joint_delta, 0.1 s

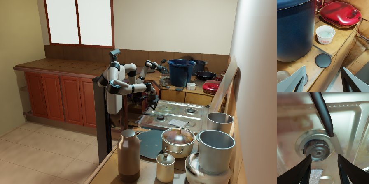R joints -49 63 -58 -130 -39 -26 -66, 405 -70 90, 16 19 -97, 11 97 21, 40. L joints 0 19 59 -146 54 89 19, 443 468 263, 80 43 -41, 48 -88 0, 53. Torso joints 709. Base. Camera 662 -1640 807, -23 91 -34, 97 25 0

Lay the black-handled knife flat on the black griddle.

R476461484519484443470501 L500500500500500500500501 B500500500
